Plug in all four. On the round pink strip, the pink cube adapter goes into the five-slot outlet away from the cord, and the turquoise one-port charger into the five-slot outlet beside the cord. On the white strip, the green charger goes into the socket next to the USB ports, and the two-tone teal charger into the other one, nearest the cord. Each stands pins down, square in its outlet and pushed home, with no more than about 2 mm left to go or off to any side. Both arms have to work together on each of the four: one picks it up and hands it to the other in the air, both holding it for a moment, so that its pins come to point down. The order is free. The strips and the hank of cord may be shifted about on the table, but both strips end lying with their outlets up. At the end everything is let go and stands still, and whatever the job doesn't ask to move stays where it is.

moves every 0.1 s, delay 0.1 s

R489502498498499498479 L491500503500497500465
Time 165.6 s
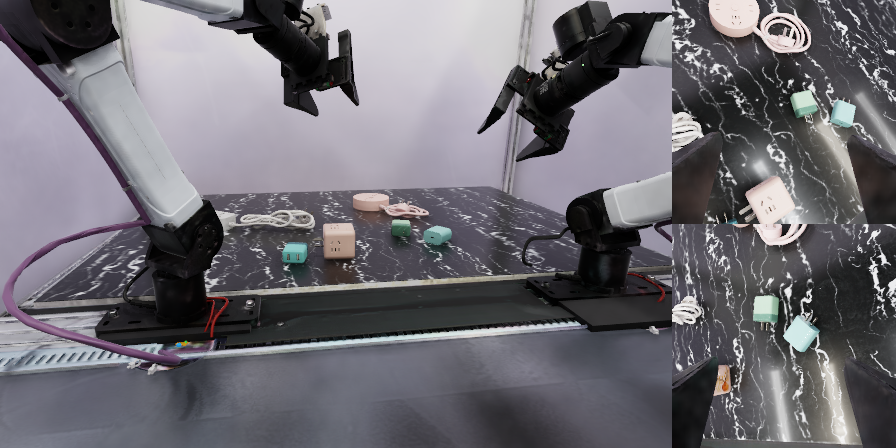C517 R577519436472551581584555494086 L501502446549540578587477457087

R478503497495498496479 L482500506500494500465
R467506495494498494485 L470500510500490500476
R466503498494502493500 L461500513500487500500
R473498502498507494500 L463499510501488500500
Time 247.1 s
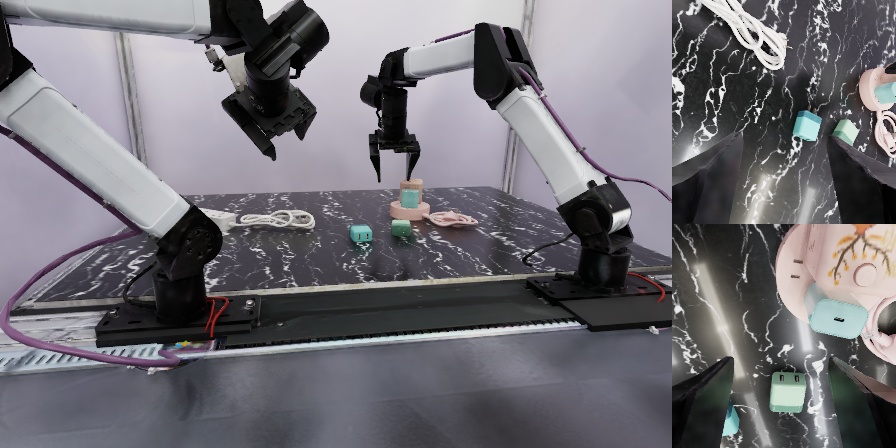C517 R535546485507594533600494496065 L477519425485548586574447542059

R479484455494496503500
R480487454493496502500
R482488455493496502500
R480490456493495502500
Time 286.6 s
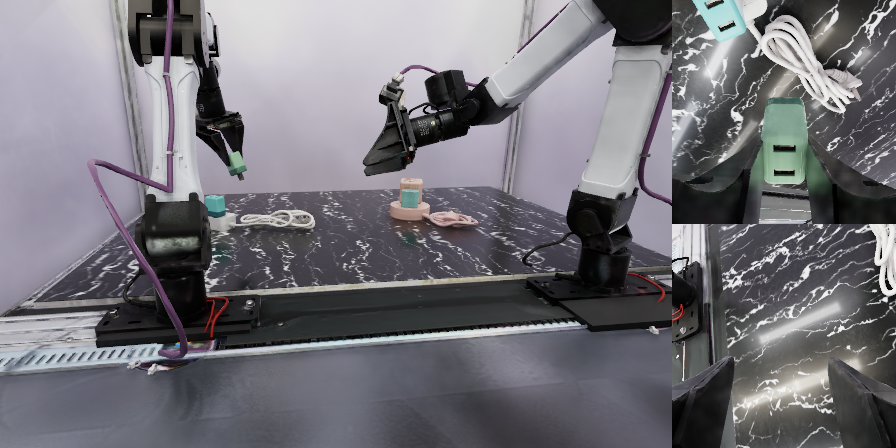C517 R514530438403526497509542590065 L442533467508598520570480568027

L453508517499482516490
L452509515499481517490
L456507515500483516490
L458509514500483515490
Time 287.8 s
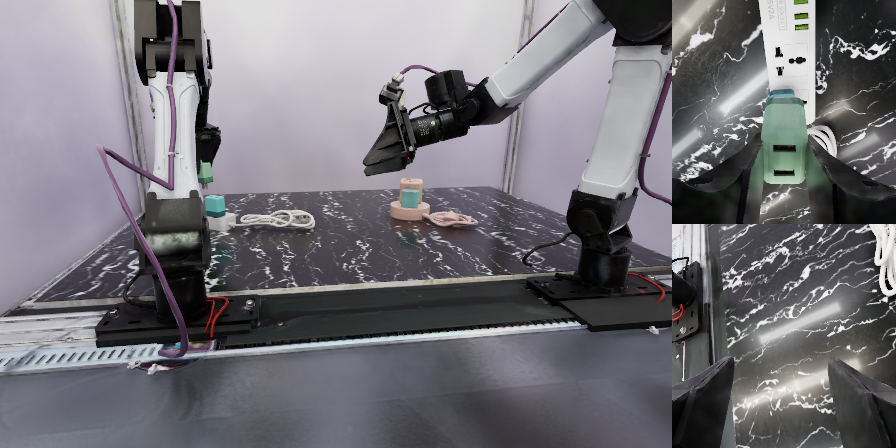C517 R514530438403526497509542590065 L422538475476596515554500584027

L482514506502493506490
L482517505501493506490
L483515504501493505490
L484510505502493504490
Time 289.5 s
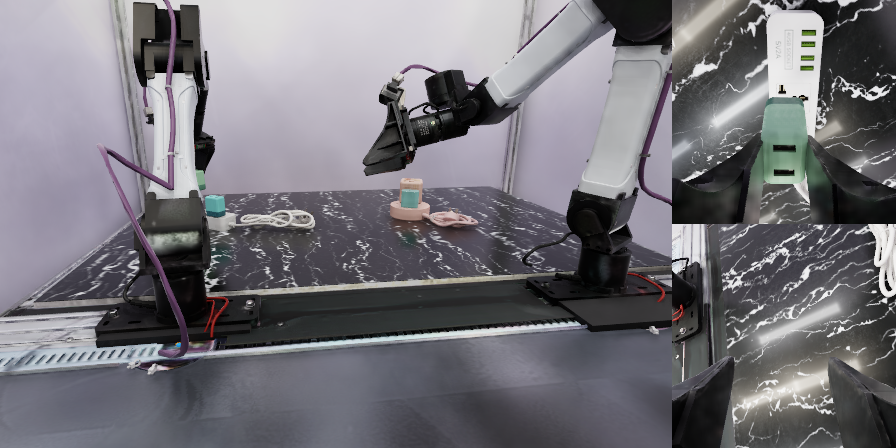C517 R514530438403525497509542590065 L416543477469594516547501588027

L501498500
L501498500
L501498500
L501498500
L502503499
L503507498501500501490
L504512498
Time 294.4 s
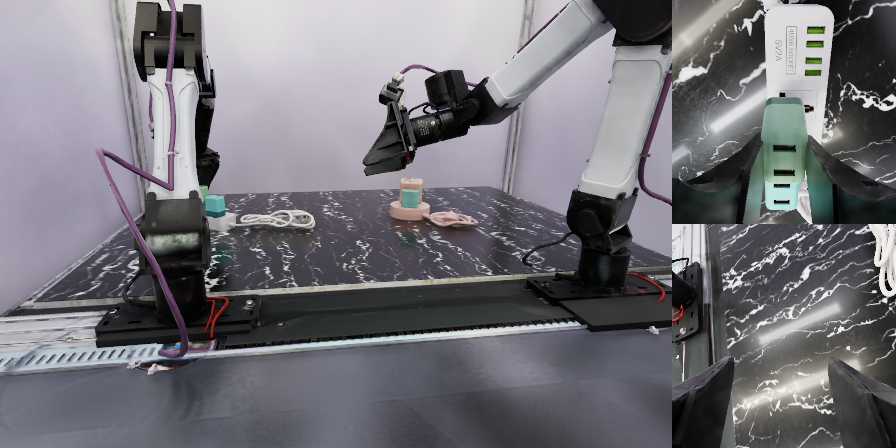C517 R514530438403525497509542590065 L418552476467593516546501589027

L500508499
L500504500
hold
hold
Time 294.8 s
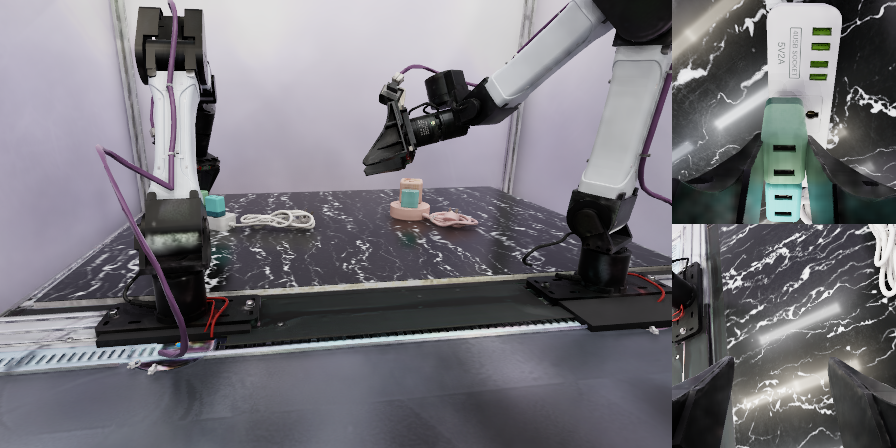C517 R514530438403525497509542590065 L418555476467593514546503589027

hold
L500503500
L500506499501500500490
L501513496499500500490
L502519494497500499490
L503523491495500498490
L503529488493500498490
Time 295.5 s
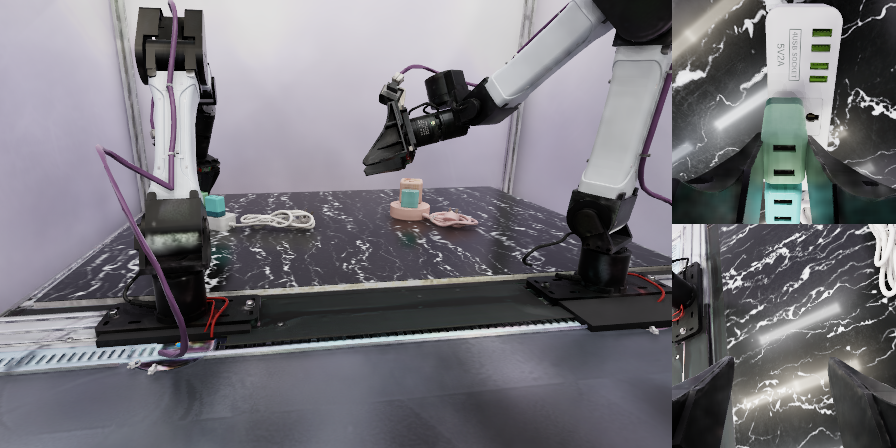C517 R514530438403525497509542590065 L418556476467593514546503589027

L504532486492500498490
L505531486492501498490
L504529487493500498490
L502517492497500499490
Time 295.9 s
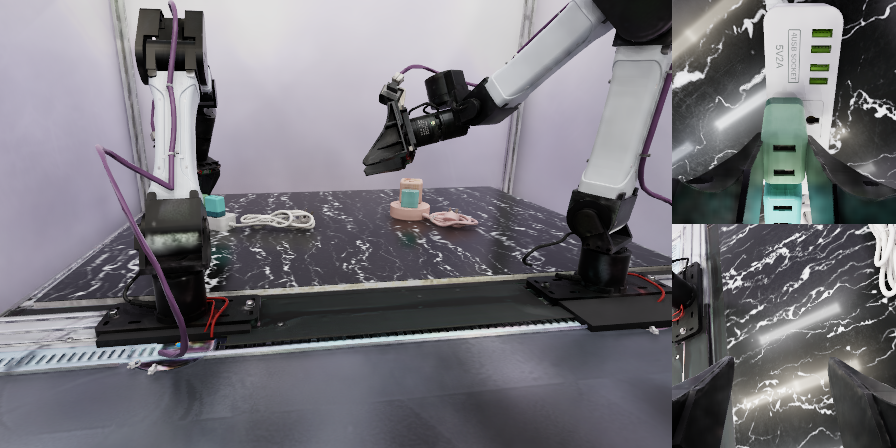C517 R514530438403525497509542590065 L418557476467593514546504589027

L500507497500500500490
L501507497
L501508497
L501508497
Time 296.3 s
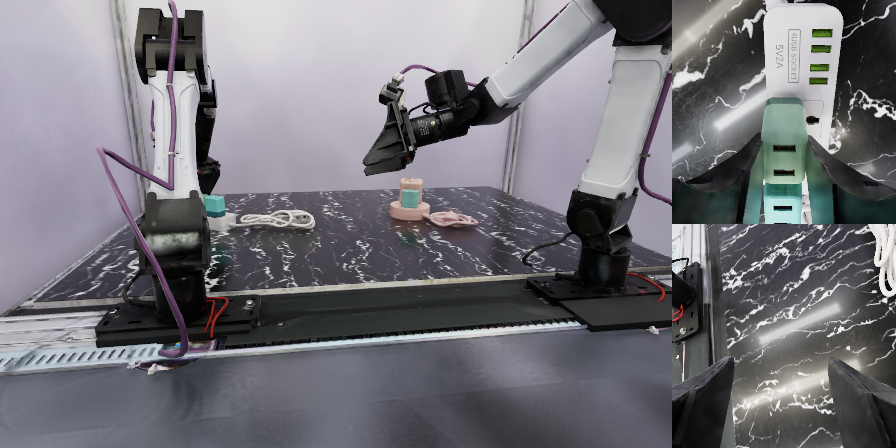C517 R514530438403525497509542590065 L418557475467593514546503589027

L500508497
L501508497
L501508497
L501508497
L500508497
L500508497
L500508497
L501508497
L501508497
L501508497
L500504499500500500525
L500500500500500500525
L500500500500500500523
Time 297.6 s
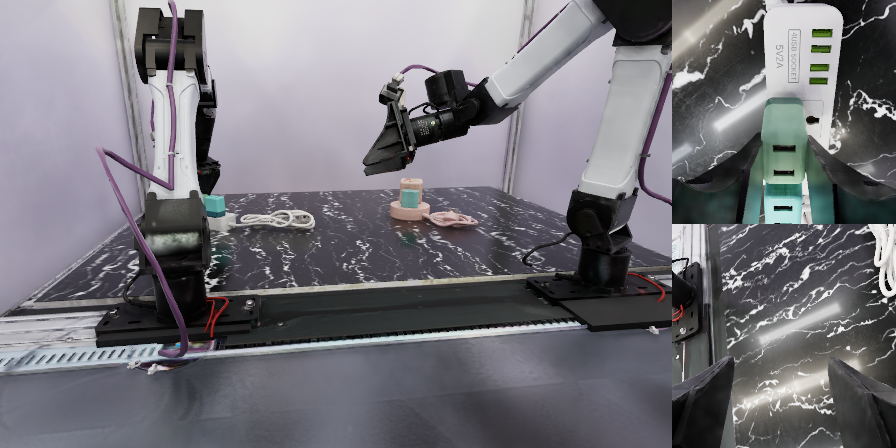C517 R514530438403525497509542590065 L418557475467593514546503589038

hold
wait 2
L500489500
L500480500
L500466500
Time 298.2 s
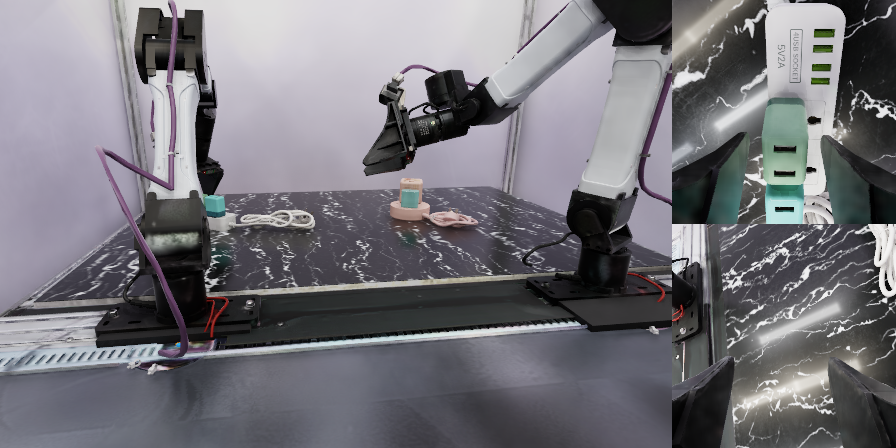C517 R514530438403525497509542590065 L418557475467593514546503589051

L501456499
L501458496
L502464492
L502479490496500499500
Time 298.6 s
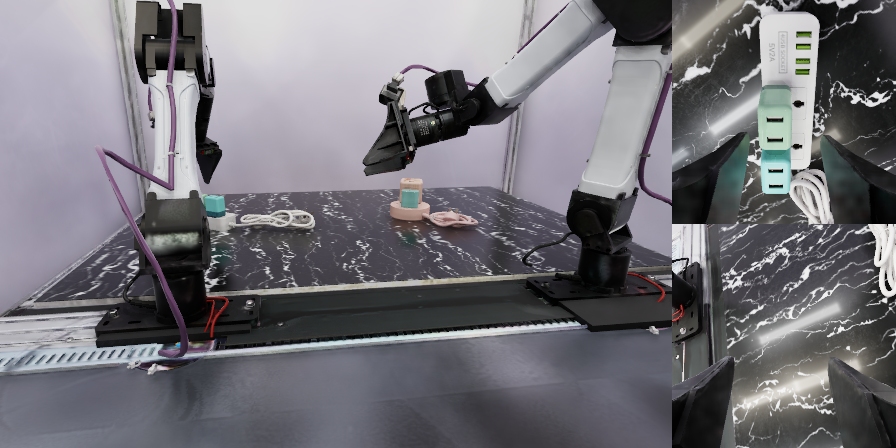C517 R514530438403525497509542590065 L418545478466592517546501589051

L503490490496500499500
L502498492496500499500
L502501494497500499500
L501500496
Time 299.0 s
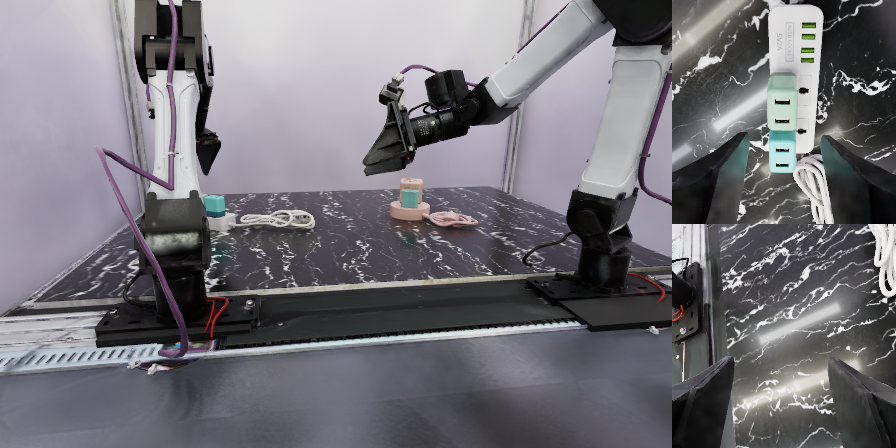C517 R514530438403525497509542590065 L418541476466593515546502589051

L501500498
hold
hold
hold
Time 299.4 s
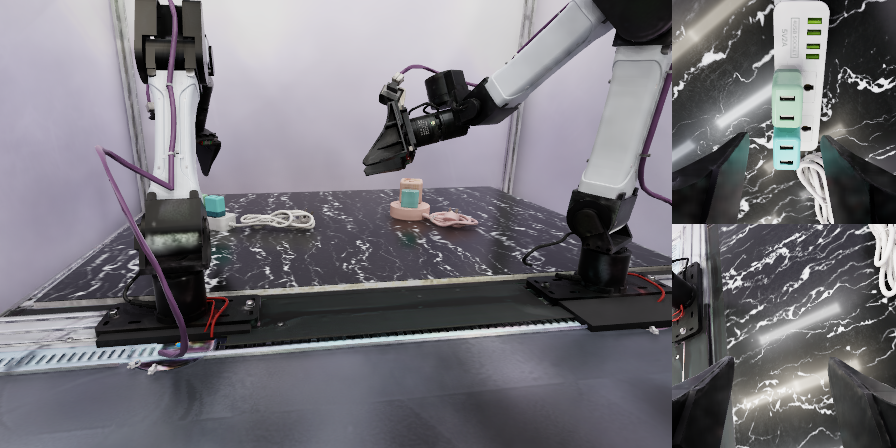C517 R514530438403525497509542590065 L418541475467593514546503589051

hold
hold
hold
hold
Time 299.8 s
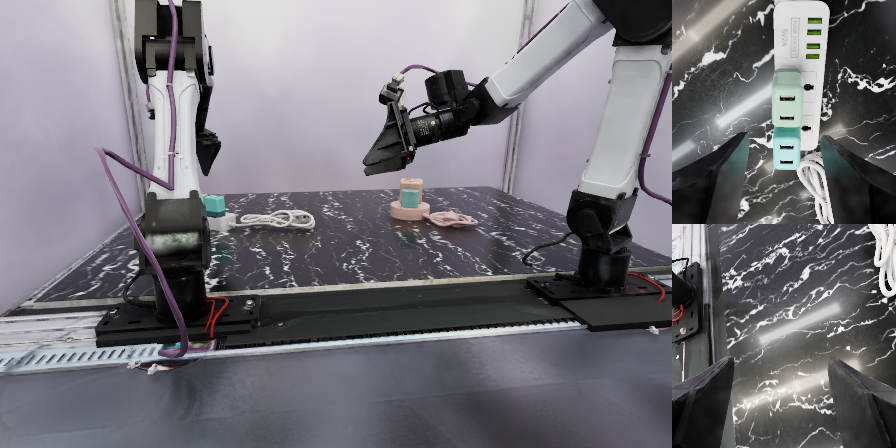C517 R514530438403525497509542590065 L418541475467593514546503589051

hold
hold
hold
hold
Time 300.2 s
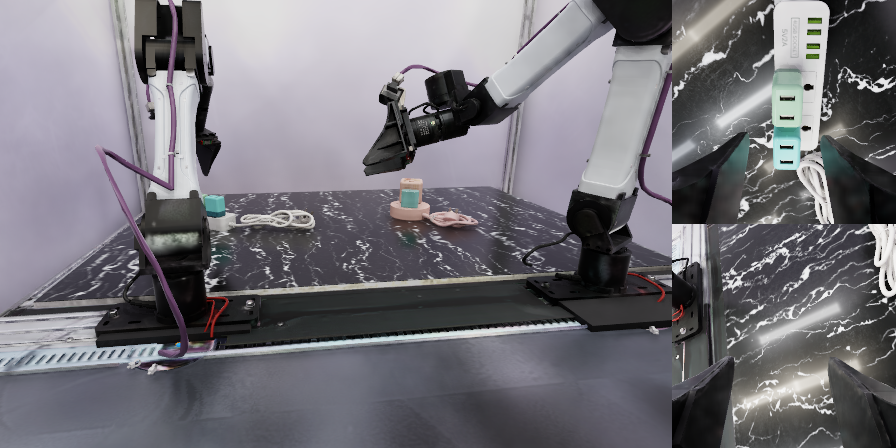C517 R514530438403525497509542590065 L418541475467593514546503589051

hold
hold
hold
hold
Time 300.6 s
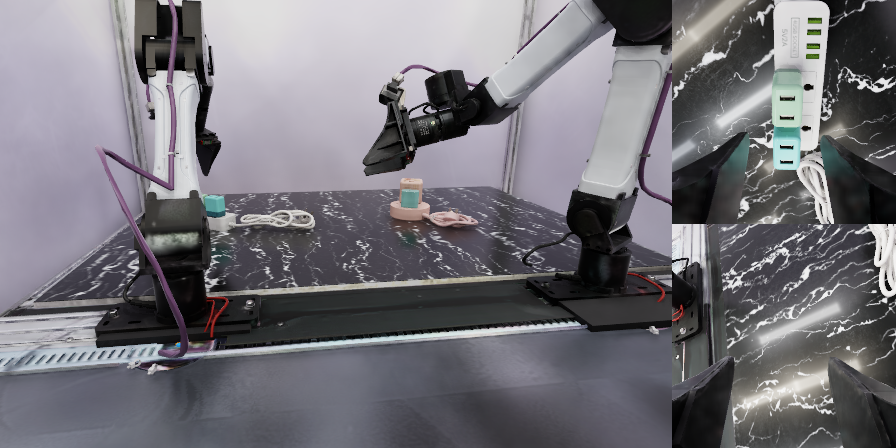C517 R514530438403525497509542590065 L418541475467593514546503589051

done
